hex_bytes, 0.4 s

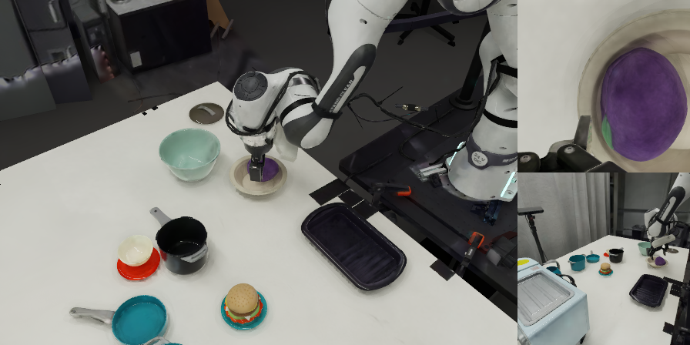R 4 842 884, 6 94 33, -17 34 -93, 88. Camera 910, 0 70 71, 100 0 0

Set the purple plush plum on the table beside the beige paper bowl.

80A8068EB800800800000
